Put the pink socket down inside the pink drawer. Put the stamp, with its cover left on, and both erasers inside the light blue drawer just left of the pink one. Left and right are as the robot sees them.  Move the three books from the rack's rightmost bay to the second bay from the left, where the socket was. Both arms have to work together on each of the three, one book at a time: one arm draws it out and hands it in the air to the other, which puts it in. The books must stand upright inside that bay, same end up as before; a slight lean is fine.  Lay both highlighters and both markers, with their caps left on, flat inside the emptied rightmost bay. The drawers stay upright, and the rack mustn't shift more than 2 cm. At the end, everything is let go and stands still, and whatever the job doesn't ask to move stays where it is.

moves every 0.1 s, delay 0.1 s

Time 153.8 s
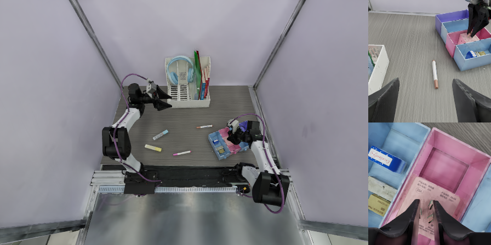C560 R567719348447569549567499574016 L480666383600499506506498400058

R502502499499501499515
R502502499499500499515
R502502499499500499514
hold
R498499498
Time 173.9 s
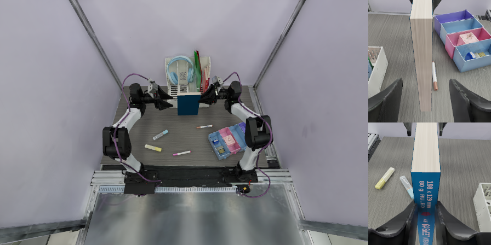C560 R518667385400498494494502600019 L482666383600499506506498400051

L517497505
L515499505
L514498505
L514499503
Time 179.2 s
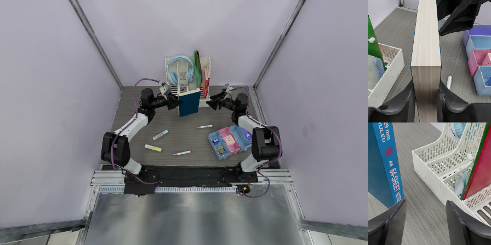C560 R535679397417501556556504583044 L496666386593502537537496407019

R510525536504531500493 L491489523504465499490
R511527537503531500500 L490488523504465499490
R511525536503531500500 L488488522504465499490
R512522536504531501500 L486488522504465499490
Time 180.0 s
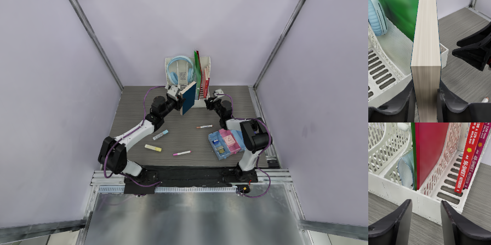C560 R536698414457506590590501543033 L498667392560505580580499440019

R512493543509530502500 L482481522507463499490
R511492543508529502500 L483480524507463499490
R510492543507524502500 L485477525507464498490
R509493542506518502500 L485473525508464497490
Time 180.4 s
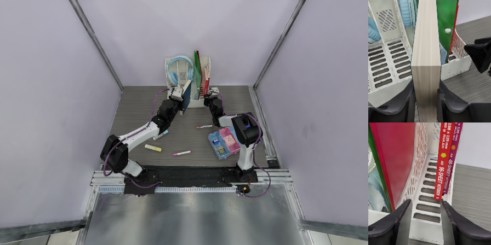C560 R537700425482503598598499518033 L496669394535506594594502465019

R508495540504512502500 L485470530509468497490
R506499537502507501500 L486470534509472497490
R505503527501503500500 L487473529509480497490
R506506519 L489476527508486496490
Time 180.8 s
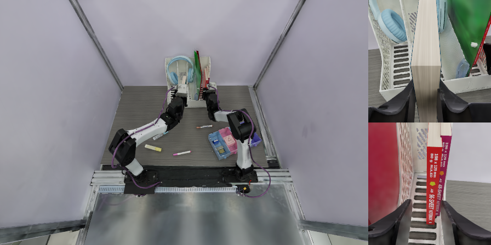C560 R537696436493498600600500507033 L495668400510504599599505490019

R506507513 L491477525507491496490
R505506512 L494476527507493496490
R504504512 L494477527507494496490
R503504511 L493480525506495497490
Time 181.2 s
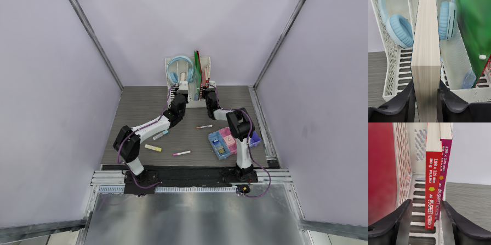C560 R537697438494499600600499506033 L495667404505503600600504495019

R504504510 L494482521506496497490
R504504508 L496482520506497498490
R504504508 L497481519506497498490
R504504507 L498481520506497497490
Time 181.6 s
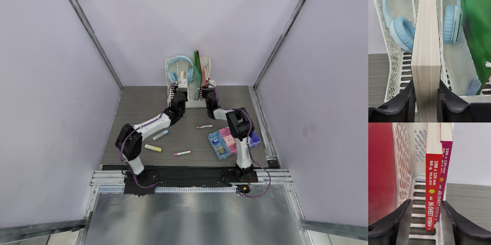C560 R537697439494499600600499506033 L494667408502503600600504498019

R503503507 L497481519506498497490
R503503506 L497482516505498498490
R501500504 L497482514505498498490
R499496502 L498482512505498498490
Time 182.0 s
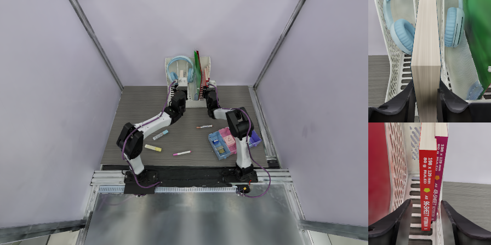C560 R538699441495500600600498505033 L493667410501502600600504499019

R497493501 L499483511505499498490
R498493500 L498485511505499498490
R499495500 L498485511505499498490
R499498500 L498486510504499498490
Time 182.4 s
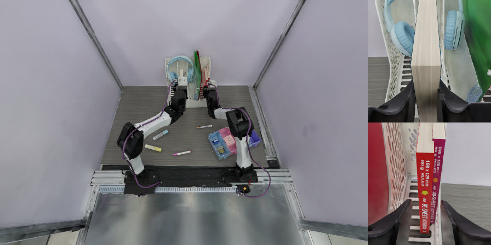C560 R539699442495499600600499505033 L493665411500502600600503499019

R500499499 L499488507504499499490
L500490503503500499490
L501494500
L502498499
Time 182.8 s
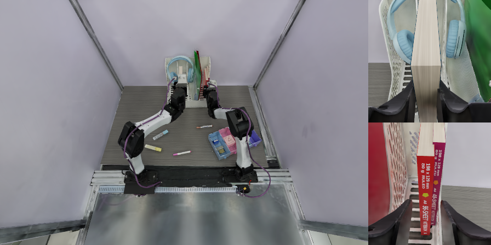C560 R539698442495498600600499505033 L493663413499499600600502501019

hold
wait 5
R499501503 L500501504
R499501507499499501500 L498501508500500499490
R499501511 L495500518501499499490
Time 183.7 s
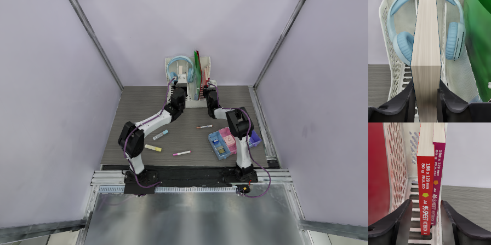C560 R539698442495498600600499505033 L493662414499498600600502501019

R498501515499498501500 L492500527501498498490
R497505517 L489500534501498497490
R498509517497498500500 L488499536501498497490
R499511516496499500500 L491499535
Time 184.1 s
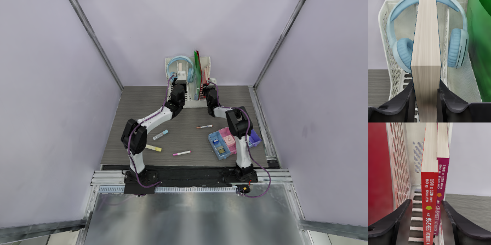C560 R538695444493495600600500507033 L492662420498497600600502502019

R498511515496499500500 L496499534
R498510513496499500500 L499502533
R498509512497499500500 L500506533
R498509509496500500500 L500512530497501500490
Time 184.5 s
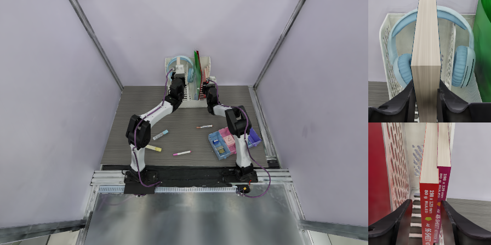C560 R537696449493495600600500507033 L490660432497493600600499503019

R499509506496500500500 L499517528496501500490
R499509504496500500500 L498527520496501500490
R501509503497500500500 L498534513496501500490
R500508503 L498540507497500499490
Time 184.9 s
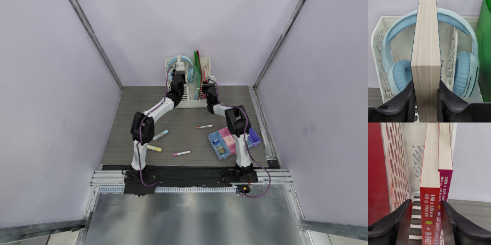C560 R537696450493496600600500507033 L490662440497494600600499503019

R500508503 L499544504
R500507502 L498550503
R500506502 L498554503
R500503501 L497554503
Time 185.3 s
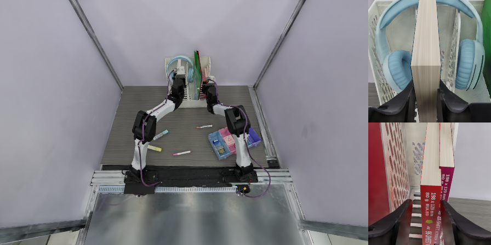C560 R537697451492497600600499507033 L490671442497495600600500503019

L496549503
L493541505
L491534507
L489529510
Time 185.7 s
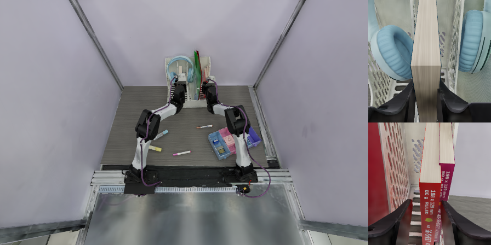C560 R537698451492499600600500508033 L491687443498497600600501502019

L488527511
L490526509
L492525507
L495516504
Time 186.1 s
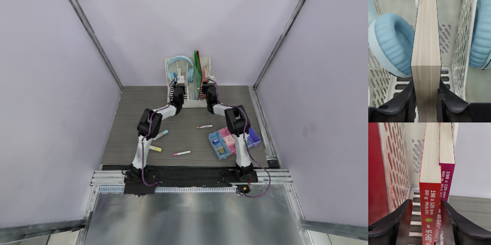C560 R537698451492499600600500508033 L489694446498497600600501503019

L495512502
L495510500
L495509500501499497490
L495512500
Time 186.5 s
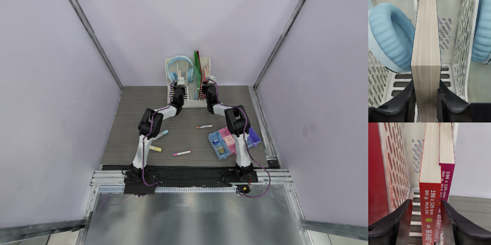C560 R537698451492499600600500508033 L489697447498497600600501502019

L495517499
L494519499
L494519499
L494518498
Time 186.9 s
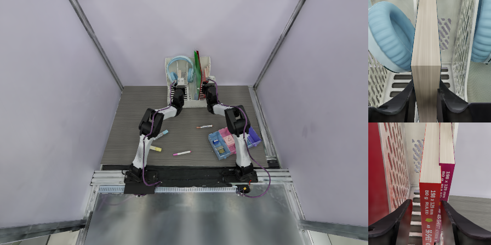C560 R537698451492499600600500508033 L489698447498496600600500502019

L494516498
L494515498
L494514497
L494514497
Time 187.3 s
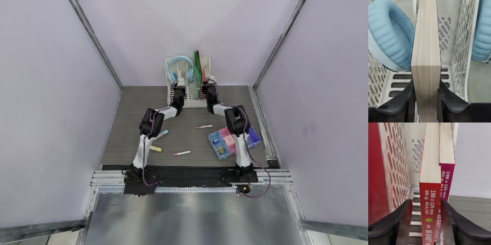C560 R537698451492499600600500508033 L489699447498495600600500502019

L494514497
L494515497
L494514498
L495509499
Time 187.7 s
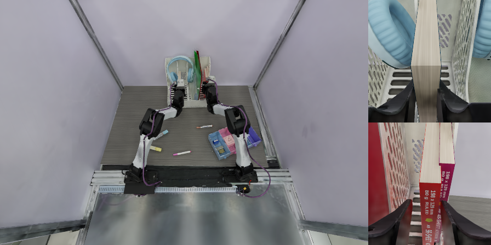C560 R537698451492499600600500508033 L489700447498495600600499502019

L495506500
L495506500
L496506500
L496506500
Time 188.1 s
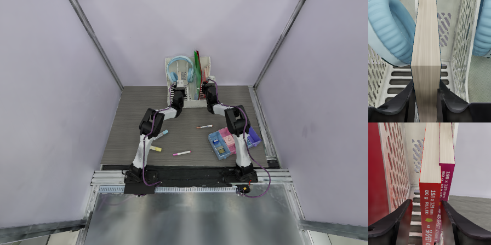C560 R537698451492499600600500508033 L489701446499495600600498501019

L497505500
L497505500
L497505500
L497505500
L497505500
L497505500
L497505500
L497505500
L497505500
L497505500
R500500500500500500468 L498505500499500501514
R500500500500500500468 L498504500499500501511
R500500500500500500479 L498504500499500501510
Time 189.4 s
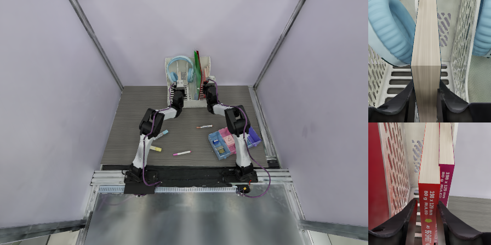C560 R537698451493498600600500507019 L488701447498495600600498502024

R500500500500500500486 L503502499
R500501500500500500486 L506501498
R500500500500500500486 L506502498
L506502498
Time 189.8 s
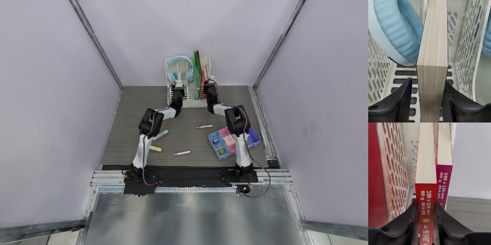C560 R538698451493498600600500507015 L487702447497495600600497503030

L505501498
L505501499499501501511
L505501499499501501511
L505501499499501501509
L503501499
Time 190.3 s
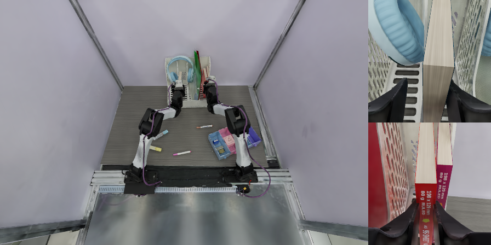C560 R538698451493498600600500507015 L486702447497496600600497503040

L502501500
hold
R500496500 L502498496
R500491500 L502496491
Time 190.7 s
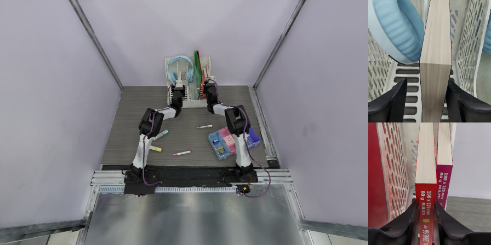C560 R538698451493498600600500507015 L486702447497496600600498503041

R500479500 L502493479
R500467500 L503485468
R500455497 L505466459504500498500
R501444493 L506446457509500496500
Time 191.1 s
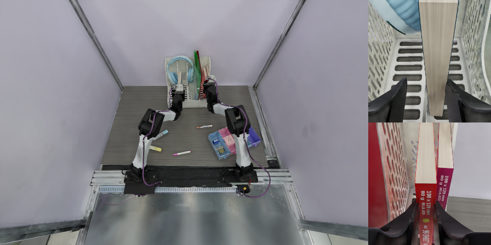C560 R537698451493500600600499507015 L486711442497504600600503503041

R502439491 L505438463511500494500
R502427486504500502490 L501440464511500493500
R501417483507500503490 L498448463509501494500
R501419485509500504490 L497462473507500495500
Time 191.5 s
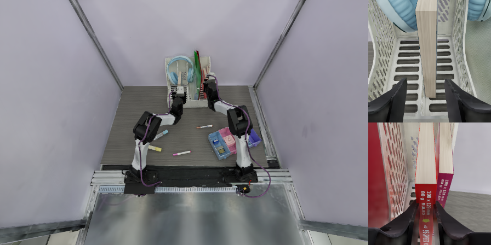C560 R538695450492509599600497508016 L488701428499502600600503501041

R500424489512500504490 L500468484507500496500
R499423489513500505490 L501468487507501495500
R498422481512501504490 L498471482505505496500
R498427481511501504490 L498472483505505496500
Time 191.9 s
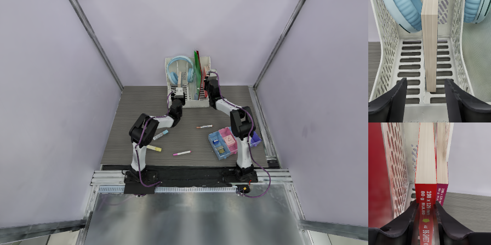C560 R538688448492510599600497508016 L487698422500501600600502500041

R498428483513501504490 L501468489506505495500
R499422477514501505490 L503466488506508495500
R499427475512501504490 L502474485504510496500
R500433462511502503490 L499474482504515497500
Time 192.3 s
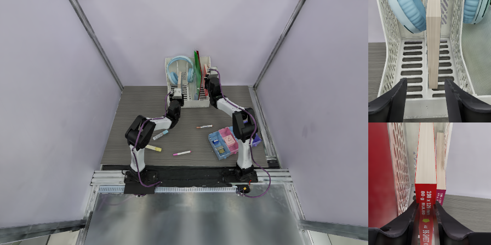C560 R538681445492509599600497508016 L486694418503500600600502497041

R500439451511503503490 L499470484504518496500
R500448446510503503490 L498472486504520496500
R500455445510504503490 L496475487502520497500
R502459446510504503490 L499479486501521497500
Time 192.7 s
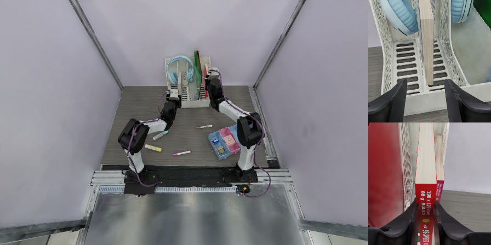C560 R537673433493508599600497507016 L484690414516499599599501484041

R504464445510505503490 L502481484501522497500
R505463458511504503490 L504483486501518497500
R505460458512504504490 L503485486501518497507
R505460457513503505490 L503484485500518497507
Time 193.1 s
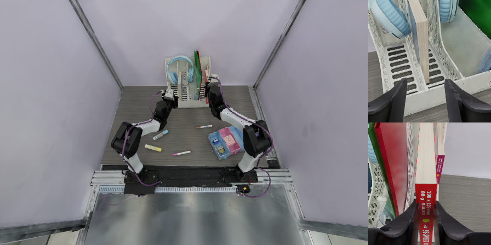C560 R537674420495510599600496506016 L482687411530500596596501470041

R506463449512503504490 L500484483500520497505
R505463458512503504490 L500483485501516497500
R504462459512502505490 L501482484501518497500
R505465458512502505490 L502484482501519497500
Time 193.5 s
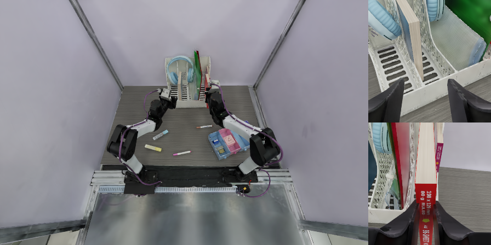C560 R537672407495508600600495505016 L480684408543500590590500457047

R506473450510502504490 L500484480500521497500
R503474450509497504490 L497481477500524497506
R501473455509493504490 L498478473500528498506
R499475469508487504490 L499478469500531498507
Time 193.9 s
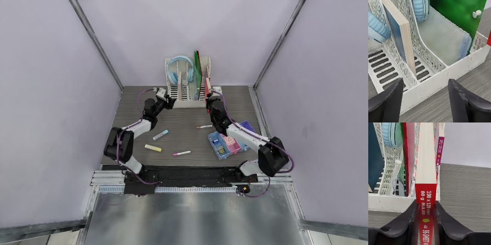C560 R536669395493505600600496507016 L478682405557500582582499443051

R494481480506481503490 L500478467499533499500
R487487489504475502490 L502476466500534499505
R484492493503472501490 L502472466500534499500
R483492493503470502490 L502466467502534498500
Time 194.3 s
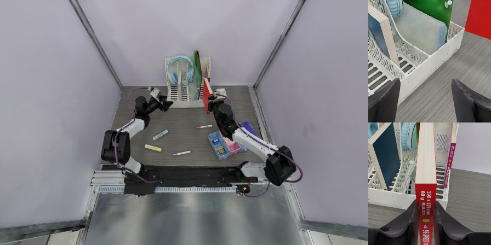C560 R536665389481502598598498519015 L475681400573503568568497427056

R480489490504468503490 L501465466503534498500
R477485488505467504490 L501467465502534499500
R476483486505466504490 L501472465501534500500
R475482486506466504490 L505476468499533500500
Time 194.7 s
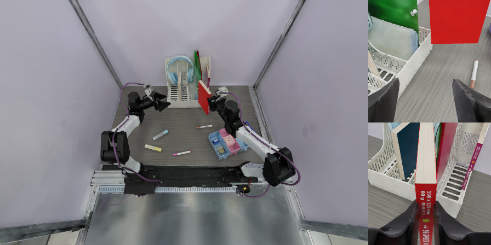C560 R534668391459505591591499541016 L474674393589500546546498411058

R475482488505466504490 L508483470498532501500
R475481490506466504490 L513490477497527501500
R475475491507466505490 L517494481497522501500
R476469490509467506490 L517496487497515500500
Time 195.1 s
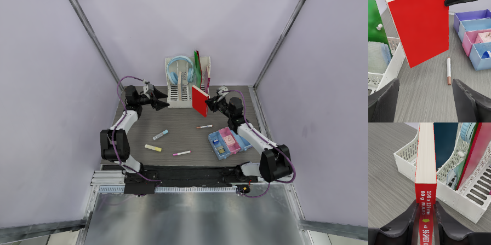C560 R530672389433509574574504567016 L476667386598500518518500402058

R477465489511467506490 L517497491498510500500
R478465488511467506490 L512497495498507500500
R479468488511467505490 L506496498499504500500
R481471488510467505490 L503496499499503500500
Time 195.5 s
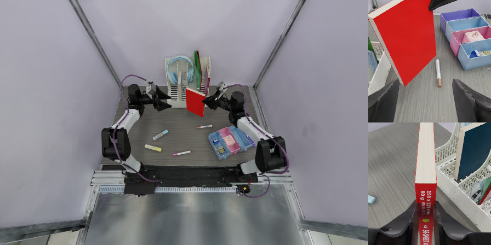C560 R525670389415506552553507585016 L480667384600500510510498400058

R483475488509467504490 L502496499499503500500
R484478487508468504490 L502496499499503500500
R486481486507468503490 L502496499499503500500
R490483486507476502490 L502496499
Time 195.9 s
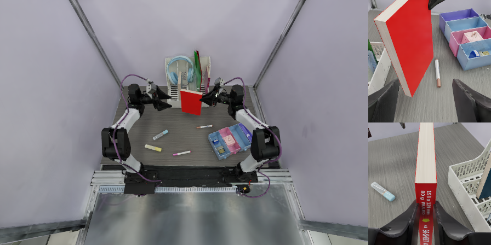C560 R521667388404501527527507596016 L480667384600500509509498400058

R492485487506477502490 L502498499
R493487488505478501490
R493488491504481501490
R495491493503485501490
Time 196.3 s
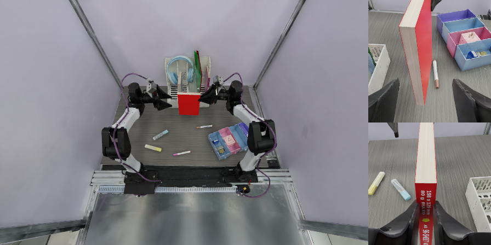C560 R518665386400499504504504600016 L480666383600500507507497400058

R498493493502491500490
R499492494501495500490
R500491497
R500492499
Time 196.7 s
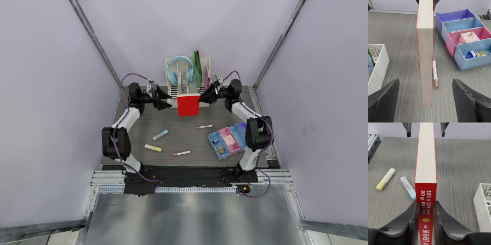C560 R518665385400499494494502600016 L480666383600500507507497400058

R500493499
R500494500
R500495500
R500496500
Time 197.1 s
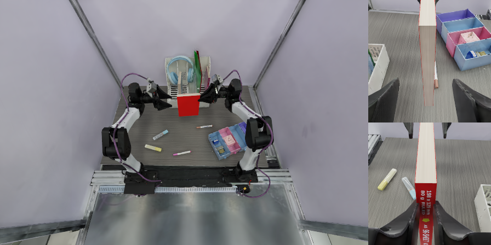C560 R518664385400499493493502600016 L480666383600500507507497400058

R500496500
R500497500
R500497500
R500497500
R500497500
R500497500
R500498500
R500498500
R500498500
R500498500
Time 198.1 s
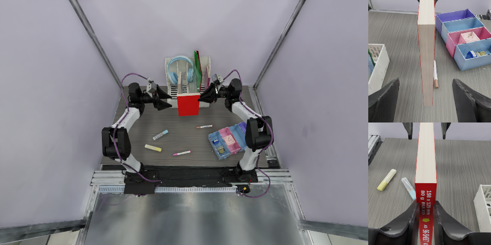C560 R518664385400499494494502600016 L480666383600500507507497400058

R500498499
hold
hold
hold
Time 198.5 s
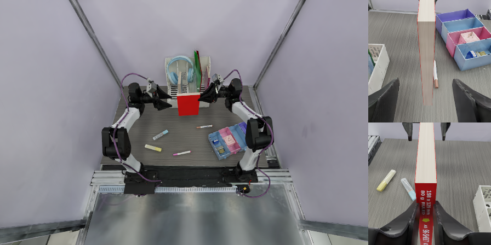C560 R518663385400499494494502600016 L480666383600500507507497400058

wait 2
L505501500500500500494
L511501500500501500494
L519501501500501500489
L524502502499501500493
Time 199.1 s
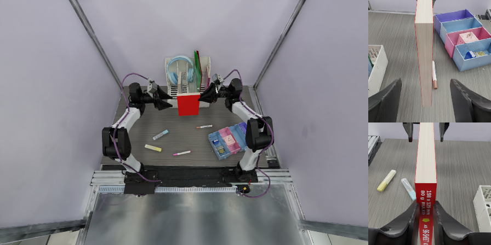C560 R518663385400499494494502600016 L482666383600500505505497400052

L518502504499499500495
L516501505
L513500505
L511500505
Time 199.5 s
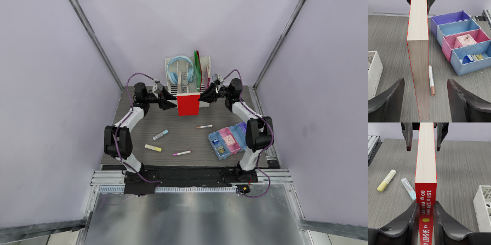C560 R518663385400499494494502600016 L488666382600500503503497400046

L512500504
L510501505
L509500505
L509500504
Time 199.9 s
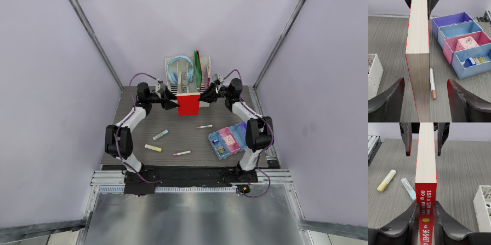C560 R518663385400499494494502600016 L491667382600501504504497400046

L507500504
L507500504
L507500504
L506499504
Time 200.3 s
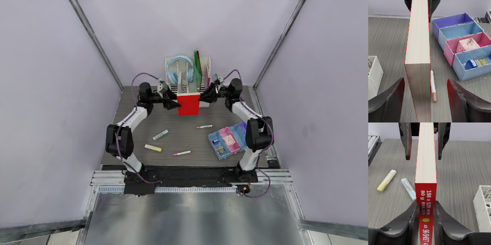C560 R518663385400499494494502600016 L494667383600501504504498400046

L504499503
L501499503
L500500503
L500500502
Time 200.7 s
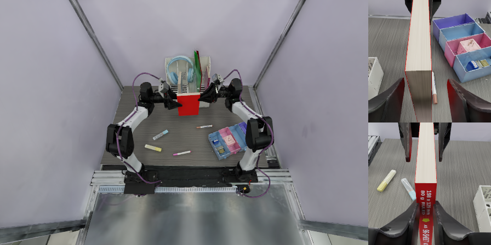C560 R518663385400499494494502600016 L495667383600501504504498400046

L500500502
L500500502
hold
L500500501500500500460
L500501500500500500460
